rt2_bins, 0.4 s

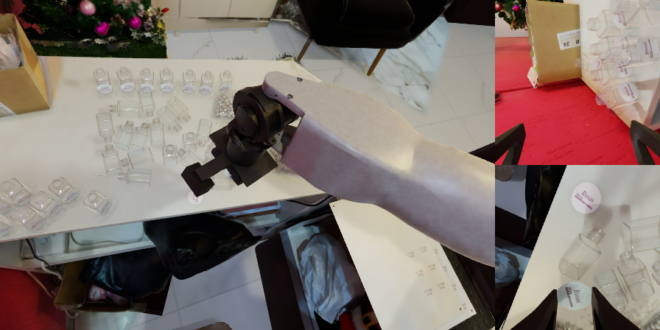R 504 -198 74, 1 0 -100, 92 40 1, 28. L 444 239 114, 93 0 -37, -37 -1 -93, 89. Camera 330 -54 551, 34 -33 -88, -25 -94 25

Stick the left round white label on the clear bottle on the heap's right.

0 127 130 124 128 129 128 188 128 128 128 128 128 128 2
